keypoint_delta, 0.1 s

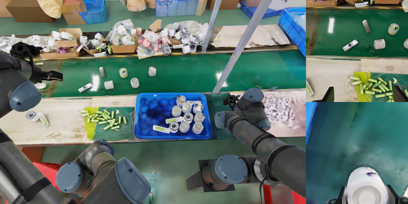R 449 934 405, 0 100 0, 92 0 39, 62. L -456 549 447, -3 88 48, 100 0 6, 87. Camera 975, -2 86 51, 100 2 0

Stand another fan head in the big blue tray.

R500493500522500510478500491 L500500500505500500496500500
